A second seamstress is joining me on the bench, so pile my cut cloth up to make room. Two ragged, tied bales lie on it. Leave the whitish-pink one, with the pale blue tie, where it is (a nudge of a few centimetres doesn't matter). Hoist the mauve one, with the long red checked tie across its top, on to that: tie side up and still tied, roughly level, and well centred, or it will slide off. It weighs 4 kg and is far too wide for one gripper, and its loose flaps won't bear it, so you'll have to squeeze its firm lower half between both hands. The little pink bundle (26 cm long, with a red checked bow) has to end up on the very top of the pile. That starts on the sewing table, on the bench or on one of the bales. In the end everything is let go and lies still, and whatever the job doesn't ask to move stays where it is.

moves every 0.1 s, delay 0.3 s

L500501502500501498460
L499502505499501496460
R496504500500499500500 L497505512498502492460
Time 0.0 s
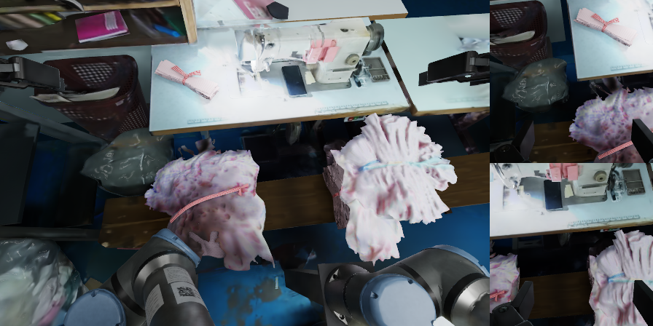C567 R589581323496587548600502504087 L417582318498587548600501501087

R493509500499498501500 L496507517497503488460
R486517501499496502500 L495512525497505482460
R481523501499495503500 L494514529497506478460
R473533501498494504500 L491520537497505472468
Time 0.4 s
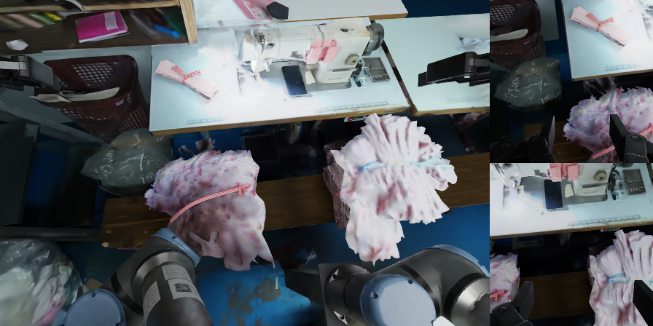C567 R589582323496587548600503505087 L417583320505588547600495500050

R469537501497493505500 L489524540497504468484
R465543501496492507500 L486532545498502461493
R463545501496491507500 L485537546498500457500
R461548501496492508500 L482546544499493452500
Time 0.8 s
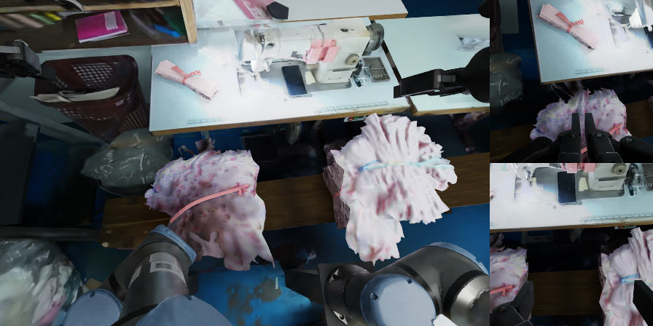C567 R581591323489588546599507511087 L414589331534584542594465494003

R461547501496492508500 L482551539498488450500
R461548501496493510500 L481558527496479447500
R461547500495492510500 L481561519494474446500
R461547500494492510500 L482564504490464448500
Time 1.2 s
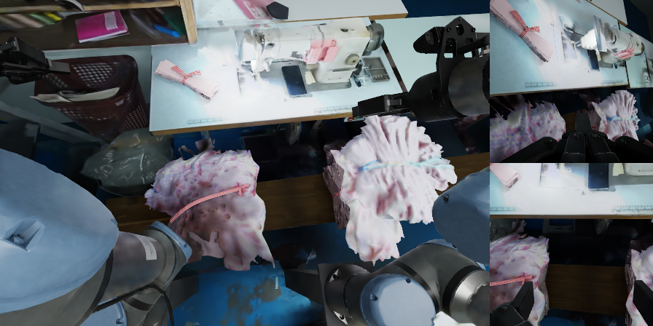C567 R568607324476589540596517520087 L409604347572554543561421498000

R461547501494492510500 L483566497488460450500
R462547501493493510500 L487566484482456456500
R462548500493493511500 L487566480479456460500
R463548499492493510500 L492554477480464471500
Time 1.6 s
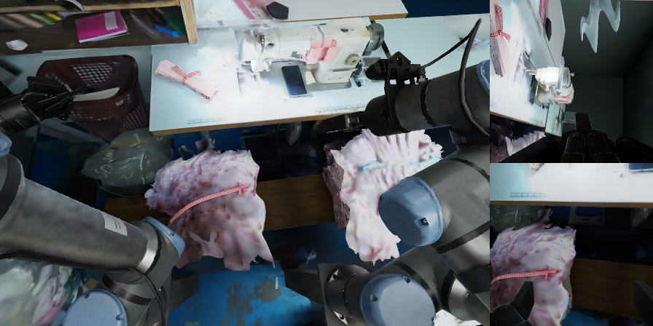C567 R554625324462587531591530528087 L403626353572507569495401515000

R476531499495495507500 L494539481483475483500
R477530500494496506500 L496542477480477486500
R474535499493495507500 L498552468472476485500
R467551498490494509500 L500563459466474484500
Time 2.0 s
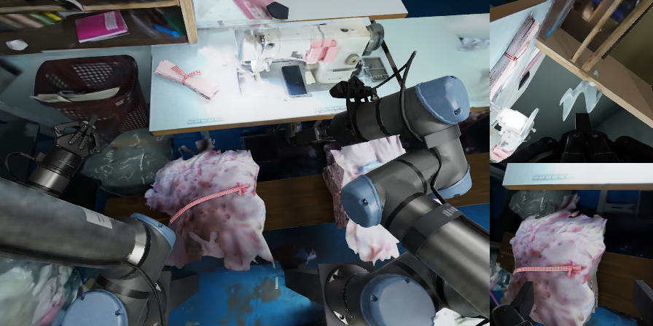C567 R540642324448583520584544532087 L399648346531502595442421520000

R471547497490494510500 L501559458466484490500
R474545497491495510500 L503559457466488491500
R479540497492496510500 L506557455466497490500
R481539496493497510500 L509557454466501489500
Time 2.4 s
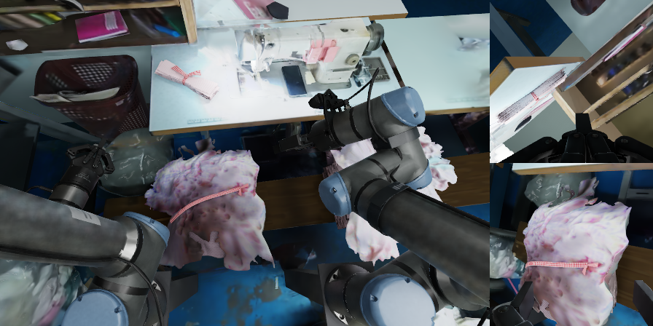C567 R531655324440579508577555533087 L399667334505532594423441525000

R485538495493498510500 L511555453468508487500
R487539495492498509500 L512555454469510486500
R490539494492498508500 L514554453472514483500
R491538494493498507500 L516553453473515482500
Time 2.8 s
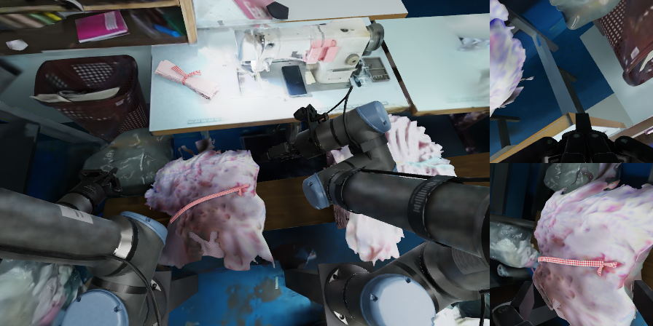C567 R523670322430571497567568530087 L401688318508568572415466542000

R493539493493498506500 L517550455477515480500
R495540493493498505500 L517549457480515480500
R496540493493499504500 L517544461484513480500
R496540492493499503500 L517541463487511481500
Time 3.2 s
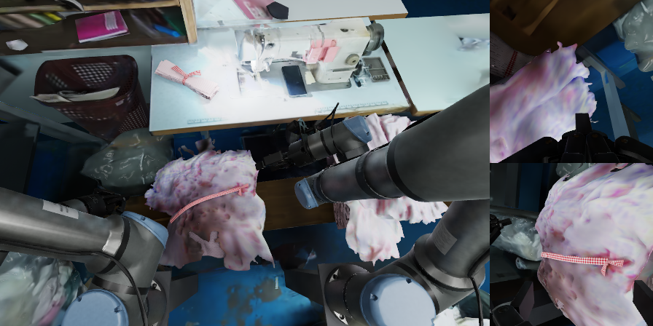C567 R519684320423563489559577525087 L407707301535584541421503561000

R496536493494499502500 L516534469490505483500
R497533494495499501500 L515532473493501484500
R498524495496499500500 L513526478495493485500
R498517496497499499500 L511523481497489485500
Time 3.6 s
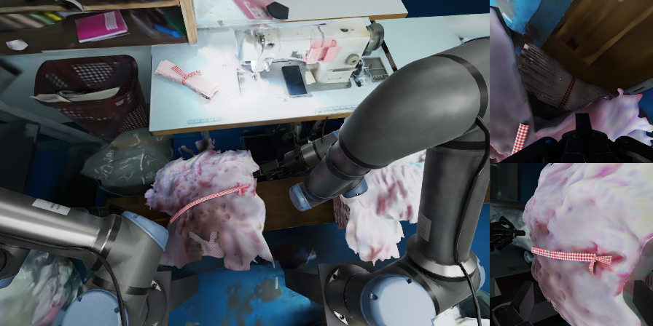C567 R517699317421558482555581518087 L413723287560578517436534569000

R499508498 L509517486498486487500
R499504499 L508515489499487488500
L505510493499490492500
L503507495500493494500
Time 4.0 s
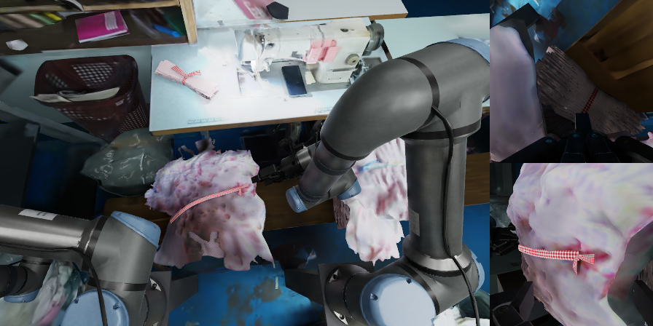C567 R516707316421557479555582515087 L417732279573566518439550561000

L501503498500497498500
L501501499
hold
hold
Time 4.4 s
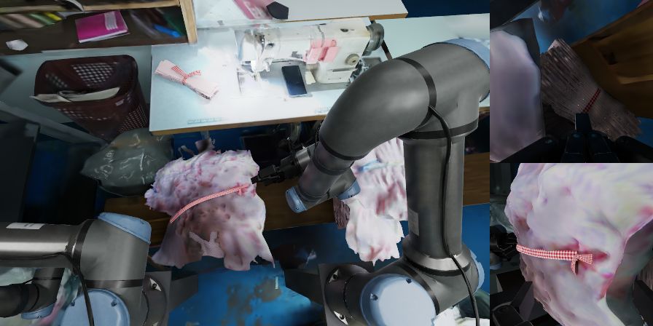C567 R516707316421557478555582515087 L419736276576559527437557553000

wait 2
R499503500 L505505501
R497505500 L510510503500500499500
R495510499 L519517506501500497500
R493512499 L523521508501500496500
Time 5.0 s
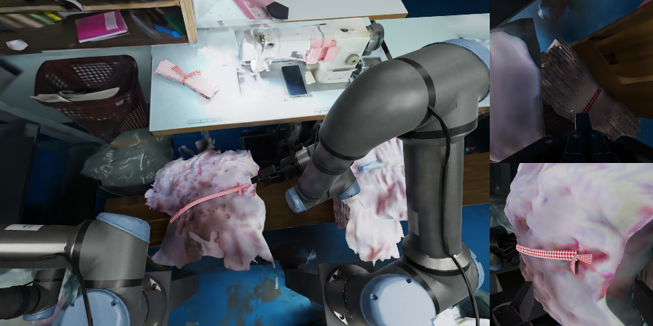C567 R516708316421557478555582515087 L419736276576559527437557553000

R493514499 L526523509501500497500
R493513499 L526523509501500497500
R493513498 L526523509501500497500
R493513498 L526524509501501497500
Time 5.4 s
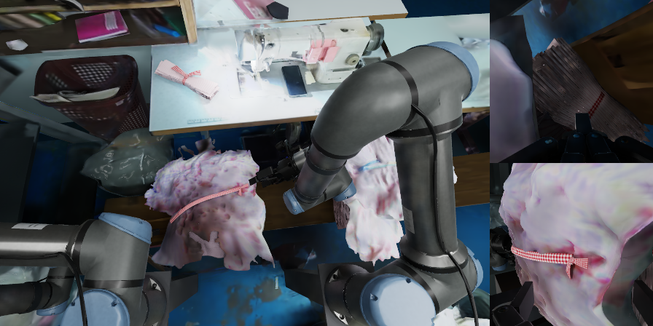C567 R514711315421557478555582515087 L426742278578556527439558554000

R493512499 L524523510502501498500
R493511499 L523522510503502498500
R492510498 L518518511509505500500
R492509498 L515515511515509503500
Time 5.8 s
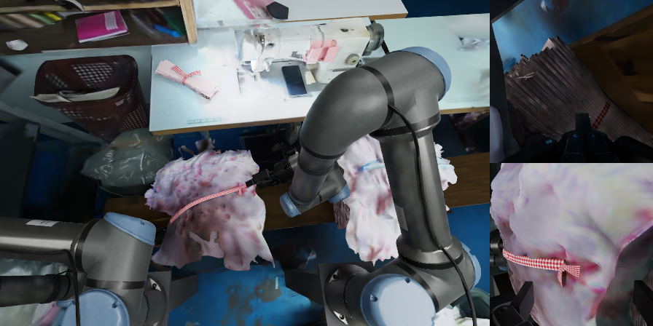C567 R512716315421557478555582515087 L435750282580553528441560555000

R492507498 L510512512519512505500
R492505498 L510511511519512505500
R493503498 L507509510519512505500
R495503498 L506507509519511505500
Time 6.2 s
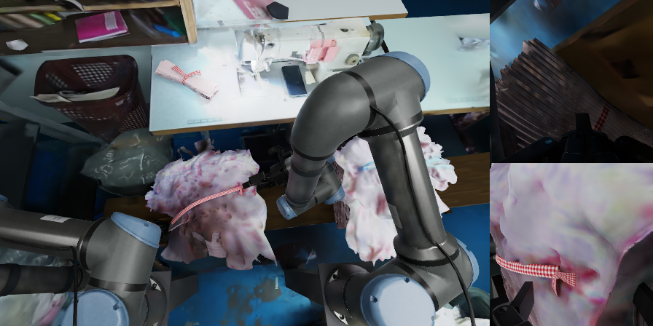C567 R509719314421557478555582515087 L441757286581551528445551566000

R496502499 L504505507519512506500
R497502499 L504503506519511506500
R497501499 L503502505519511506500
R497501499 L502502505519511506500
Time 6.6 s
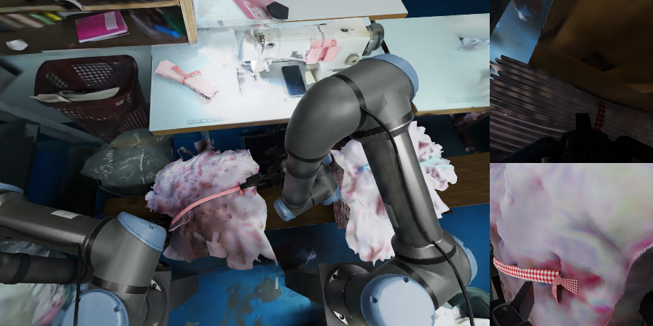C567 R507721314421557478555582515087 L443760290582550528453529584000

R497501499 L502503504518512507500
R497501500 L502502504518512506500
R497501499 L502502504513508506500
R496500499 L503501504508505504500
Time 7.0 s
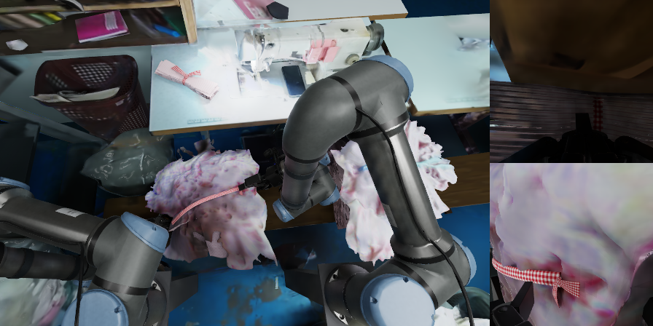C567 R505721313421557478555582515087 L444761291582550528465504594000

R496500498 L505500503501501504500
R495500499 L506499503499501505500
R497501499 L504498502499500504500
L502499501
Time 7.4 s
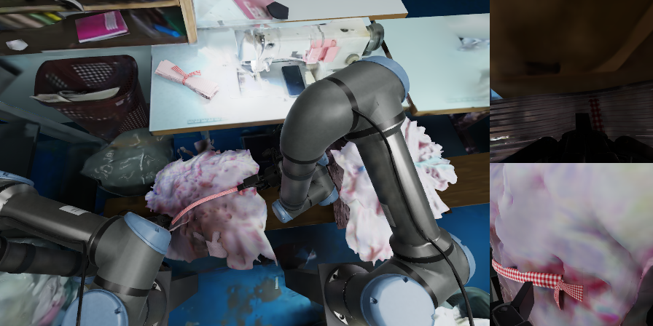C567 R504721313421557478555582515087 L445761293581551528474488596000

hold
hold
hold
R502500501 L502498499499499500500
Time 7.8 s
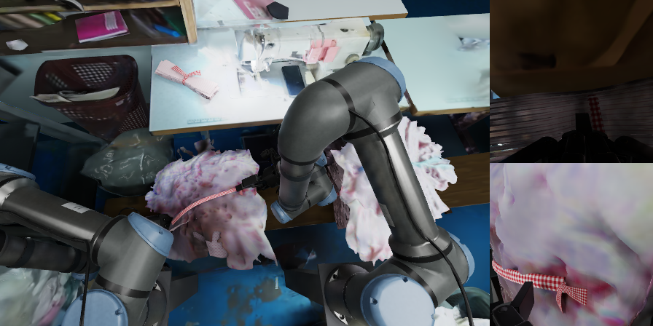C567 R503721313421557478555582515087 L447761293579555527475488596000

R503500502500499500500 L503496497499498501500
R505499502 L504492496499497503500
R505498503500498501500 L505490496499497504500
R506498503499499502500 L505488499499499503500
R506498503499499503500 L504488500499500503500
R506498502499500503500 L504486501499500502500
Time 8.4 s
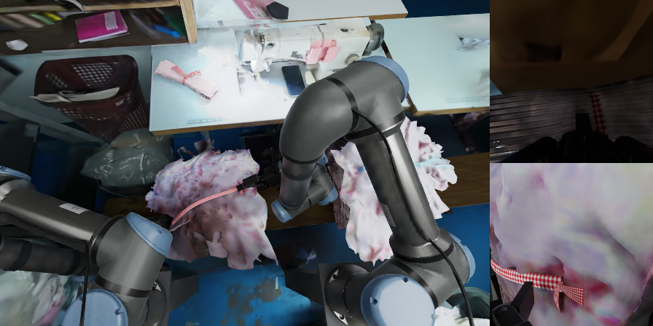C567 R504722313421558477555582516087 L447759292577557529473488596000

R506500502499500503500 L504485501499499503500
R506500502499500504500 L504486501499500503500
R506500502499500504500 L504486501499500503500
R507499502499500505500 L505486501498500503500
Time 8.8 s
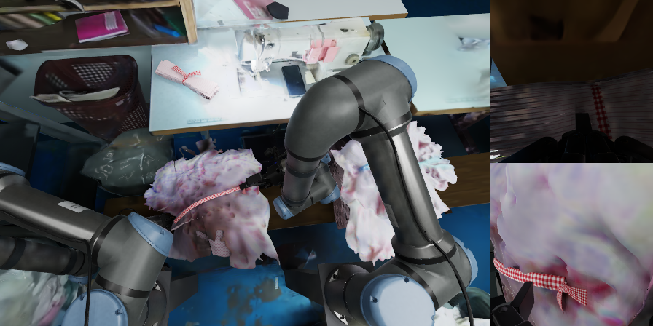C567 R506721314420555476552584515087 L449755292574561528473488596000

R507499502498500504500 L505485501498500503500
R506499502498500505500 L505485501498500504500
R505498501498500504500 L505486501499500504500
R504496500499500503500 L504487501
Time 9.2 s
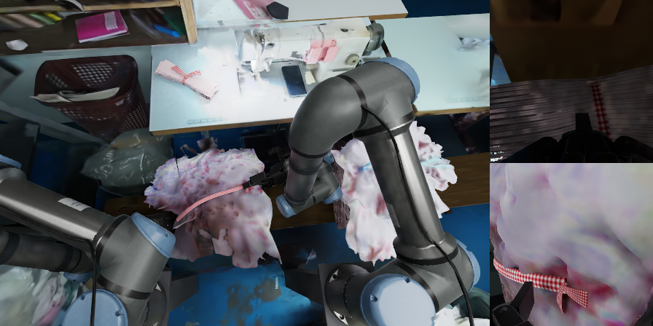C567 R509721315417550475548587514087 L450751293571565527474489596000

R503495500 L504489500
R501493499 L503489500
R500491500 L503489499
R499489499 L502489499
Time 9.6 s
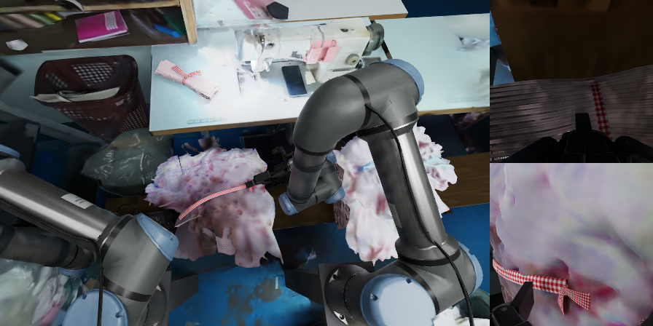C567 R511721315415546475545589513088 L450747293568569526474488596000

R499489500 L503489499
R499489499 L503488499
R499489499 L503488499
R499488499 L503488499
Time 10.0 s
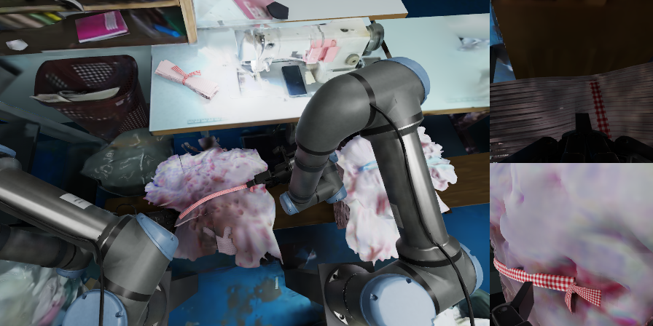C567 R511719315415547475545588512088 L450745293568569527474488596000

R498488500 L503489499
R498488500 L504488498
R498489500 L504488498
R498488499 L503488498
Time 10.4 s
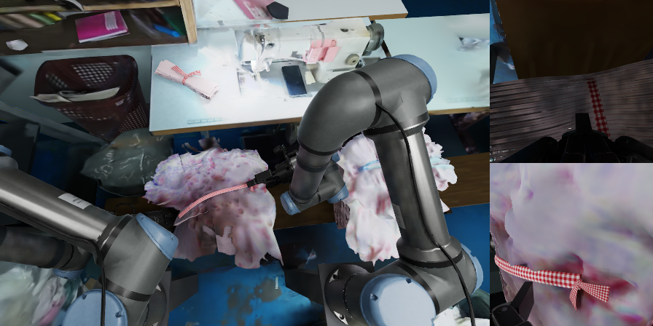C567 R511716314415547475545588512088 L450742293568569527474488596000

R498488499 L503488499
R498489499 L503489499
R498490499 L504490499
R498493499 L504493499
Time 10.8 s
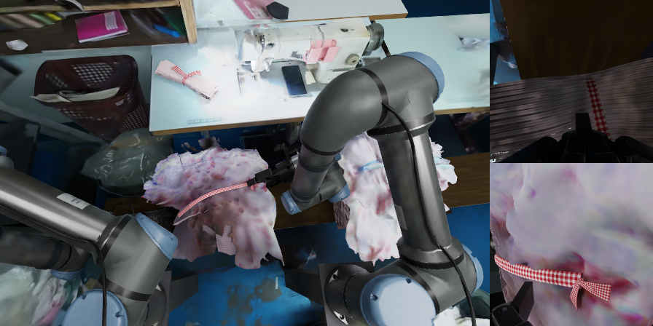C567 R511713314415547475545588512088 L450739292567569527474488596000

R498494499 L504494499
R498496500 L503496499
R498496500 L503496499
R498496500 L503496499
